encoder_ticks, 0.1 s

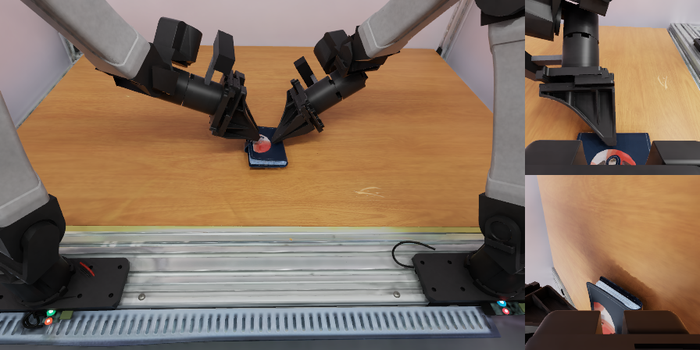R joints 23 121 69 -16 -53 29, 288 -21 34, -11 82 -56, 3 -56 -83, 0. L joints -28 101 43 18 51 33, 282 28 51, 7 -91 -41, -100 -8 0, 16. Camera -196 31 425, 70 -3 -71, -3 -100 2
2312,3420,2830,1863,1446,2376,0,1735,3195,2536,2247,2627,2423,16

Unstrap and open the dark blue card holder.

2306,3421,2817,1865,1490,2368,0,1733,3197,2535,2247,2618,2415,0
